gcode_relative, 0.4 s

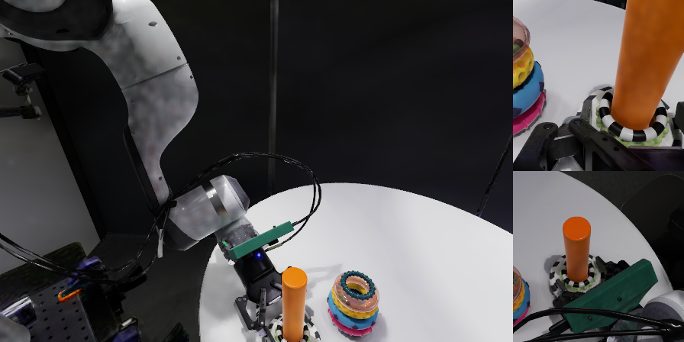R 429 -326 39, -13 -90 -42, -99 15 0, 80. Camera 196 -486 533, 60 65 -47, 73 -69 -1

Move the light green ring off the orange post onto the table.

G91 G1 X-0.3 Y-0.3 Z1.0 A0.0 B0.0 C0.0 S45.9
